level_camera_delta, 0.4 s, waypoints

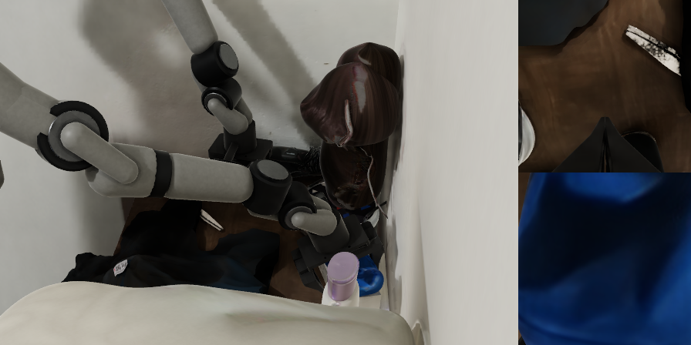R 143 883 929, 36 93 9, 90 -37 21, 89. L -29 877 1157, 4 100 -2, -95 4 32, 0. Camera 934, 0 59 81, 100 0 0

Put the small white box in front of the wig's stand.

R500500500 L499499504501498501500
